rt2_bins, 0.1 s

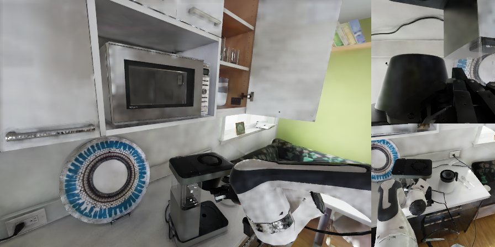R 517 233 255, 86 8 -51, -9 100 0, 1. Camera 137 613 647, 83 -52 -21, -53 -85 3

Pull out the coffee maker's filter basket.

0 136 130 124 128 128 128 252
